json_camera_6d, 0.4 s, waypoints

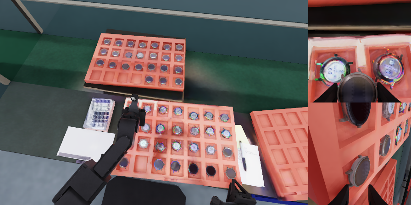R 315 323 612, 15 -48 86, 11 -86 -50, 21. L -81 40 738, 9 -29 95, 99 14 -5, 42. Camera 795, 0 -43 -90
{"right": {"position": [0.315, 0.323, 0.612], "rotation": [-0.983, -0.166, 0.077, 0.106, -0.859, -0.501], "gripper": 0.021}, "left": {"position": [-0.081, 0.040, 0.738], "rotation": [0.117, -0.946, -0.304, 0.989, 0.138, -0.050], "gripper": 0.042}}

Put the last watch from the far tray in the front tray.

{"right": {"position": [0.311, 0.331, 0.567], "rotation": [-0.985, -0.151, 0.080, 0.092, -0.864, -0.496], "gripper": 0.021}, "left": {"position": [-0.064, 0.133, 0.670], "rotation": [0.139, -0.925, -0.353, 0.981, 0.178, -0.080], "gripper": 0.035}}
